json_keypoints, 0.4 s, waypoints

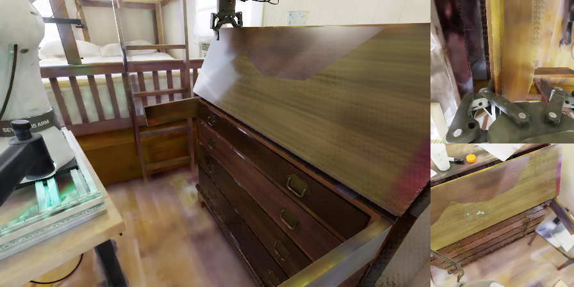R 757 93 263, 9 6 -99, -97 24 -7, 87. Camera 35 -673 296, 57 67 -47, 76 -65 0
{"arm": {"points": [746.6, 85.7, 382.0, 809.2, 80.3, 266.5, 705.2, 105.6, 258.8]}}

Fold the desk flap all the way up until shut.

{"arm": {"points": [773.4, 78.8, 360.7, 838.2, 70.8, 246.5, 733.9, 95.9, 236.3]}}
